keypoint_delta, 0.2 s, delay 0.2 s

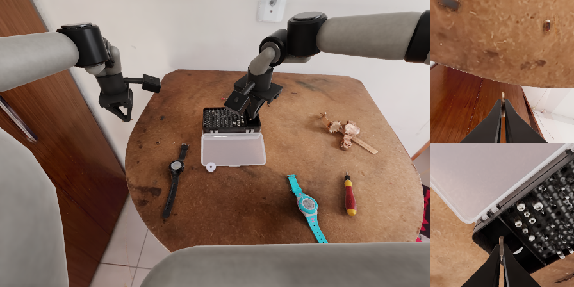R 98 372 450, -1 100 1, -78 -1 63, 3. L -248 374 445, -1 100 -1, 25 -1 -97, 3. Base. Camera 443, -1 73 68, 100 2 0

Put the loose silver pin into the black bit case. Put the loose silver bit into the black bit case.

R499515500511501489488501508 L500500500499500504501500496 B500500500
